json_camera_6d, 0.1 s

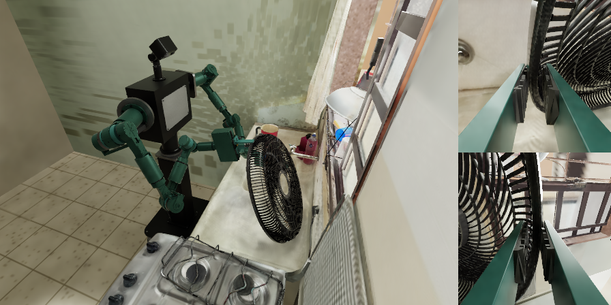R 95 -38 993, 90 -4 -44, -26 -85 -46, 13. L 318 68 1289, 81 29 -51, -59 40 -70, 14. Camera 962, 0 -83 -56
{"right": {"position": [0.095, -0.038, 0.993], "rotation": [0.350, -0.529, 0.773, -0.263, -0.848, -0.461], "gripper": 0.013}, "left": {"position": [0.318, 0.068, 1.289], "rotation": [0.004, -0.869, -0.495, -0.590, 0.398, -0.703], "gripper": 0.014}}

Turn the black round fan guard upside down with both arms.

{"right": {"position": [0.090, -0.032, 0.997], "rotation": [0.354, -0.523, 0.776, -0.275, -0.851, -0.448], "gripper": 0.000}, "left": {"position": [0.317, 0.072, 1.289], "rotation": [0.024, -0.874, -0.486, -0.588, 0.380, -0.714], "gripper": 0.008}}
